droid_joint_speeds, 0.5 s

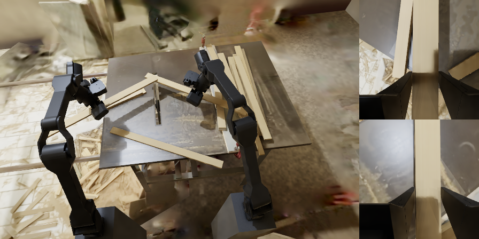R joints 13 136 130 -63 -8 -43, 523 -153 92, 30 21 -93, 82 -55 14, 30. L joints 3 120 111 -63 14 61, 478 282 129, 31 -22 -93, -84 -52 -16, 29. Camera -139 -27 900, 54 -3 -84, -10 -99 -2

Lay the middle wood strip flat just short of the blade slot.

[0.76, 0.14, 0.05, 0.16, 0.06, -0.07, 0.77, -0.01, 0.00, 0.01, -0.01, -0.01, 0.00, 0.75]
